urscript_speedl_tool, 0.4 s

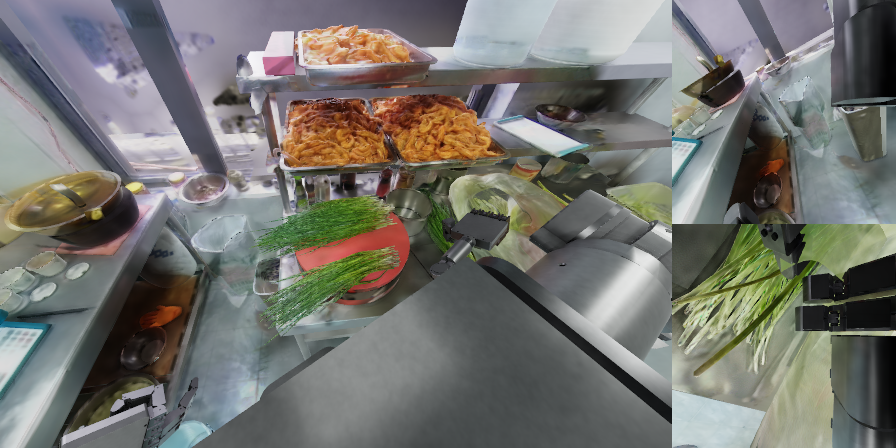R 506 692 529, 27 96 -6, -96 27 1, 14, tips -110 -57 138, -103 -72 135, -79 -87 134, -52 -80 41, -35 -101 41. L -520 716 39, -68 36 64, 69 3 72, 168, tips -105 4 160, -204 186 113, -181 211 113, -46 83 41, -28 103 40. Base. Head -32 48. Camera 776, 0 74 67, 100 0 0

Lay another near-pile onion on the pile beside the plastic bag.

speedl(in_tool([0.000, 0.000, 0.004, 0.01, 0.01, 0.00]), a=5) # right
rq_move(236) # right
set_thumb([0.000, 0.000, 0.000]) # right
set_index([0.000, 0.000, 0.000]) # right
set_middle([0.000, 0.000, 0.000]) # right
set_ring([0.000, 0.000, 0.000]) # right
set_little([0.000, 0.000, 0.000]) # right
speedl(in_tool([0.000, 0.000, 0.000, 0.00, 0.00, 0.00]), a=5) # left
rq_move(0) # left
set_thumb([0.000, 0.000, 0.000]) # left
set_index([0.000, 0.000, 0.000]) # left
set_middle([0.000, 0.000, 0.000]) # left
set_ring([0.000, 0.000, 0.000]) # left
set_little([0.000, 0.000, 0.000]) # left
set_base([0.000, 0.000, 0.000])
set_head([0.00, 0.00])
